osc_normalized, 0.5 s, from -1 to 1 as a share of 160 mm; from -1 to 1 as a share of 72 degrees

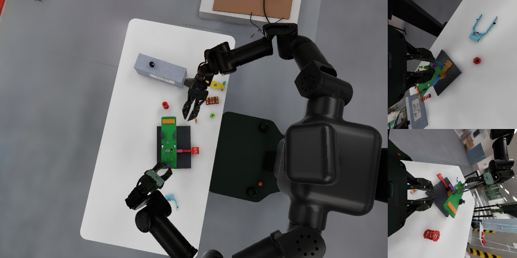R 428 -108 76, 19 86 -48, 88 -36 -30, 15. L 469 142 119, -25 -44 -86, 87 -50 0, 20. Camera 368 57 1193, 2 -11 -99, -98 -22 1

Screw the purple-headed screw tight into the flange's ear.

[0.000, 0.000, 0.000, 0.000, 0.000, 0.000, 0.68, -0.024, 0.001, 0.007, 0.001, -0.001, 0.162, 0.55]
